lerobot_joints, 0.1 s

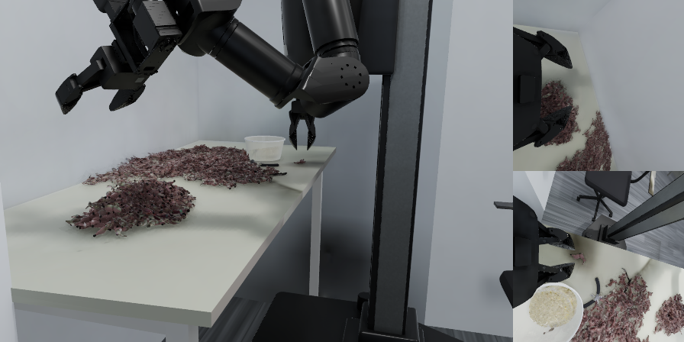R joints 49 -40 -30 -107 14 -30 83, 116 -366 52, -10 49 -87, 98 20 -1, 33. L joints 12 16 45 -131 -18 55 -79, 379 447 226, 75 -30 -59, -38 -93 0, 92. Camera -164 1203 304, 26 -94 -21, -96 -27 1
{"right_j1.pos": 48.7, "right_j2.pos": -39.7, "right_j3.pos": -30.1, "right_j4.pos": -106.9, "right_j5.pos": 13.9, "right_j6.pos": -29.6, "right_j7.pos": 83.0, "right_grip.pos": 36, "left_j1.pos": 12.5, "left_j2.pos": 16.2, "left_j3.pos": 44.7, "left_j4.pos": -131.0, "left_j5.pos": -17.6, "left_j6.pos": 54.7, "left_j7.pos": -79.3, "left_grip.pos": 100}

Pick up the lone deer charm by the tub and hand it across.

{"right_j1.pos": 48.5, "right_j2.pos": -39.8, "right_j3.pos": -29.8, "right_j4.pos": -106.6, "right_j5.pos": 14.1, "right_j6.pos": -29.6, "right_j7.pos": 82.9, "right_grip.pos": 35, "left_j1.pos": 12.5, "left_j2.pos": 16.2, "left_j3.pos": 44.7, "left_j4.pos": -131.0, "left_j5.pos": -17.6, "left_j6.pos": 54.7, "left_j7.pos": -79.3, "left_grip.pos": 100}
